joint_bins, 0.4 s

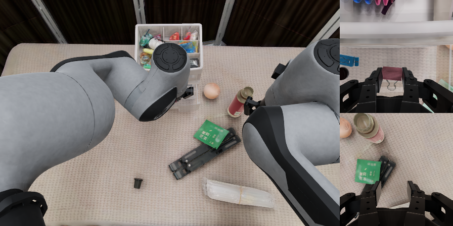R joints 9 -39 -16 -161 -14 126 -8, 337 -293 240, 5 -3 -100, -54 -84 -1, 40. L joints -28 14 -5 -131 14 154 -88, 482 -62 118, 19 -2 -98, -5 -100 1, 30. Camera 140 -47 839, 37 -1 -93, -5 -100 -1

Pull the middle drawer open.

127 126 123 131 128 122 125 120 127 132 130 128 130 132 126 43
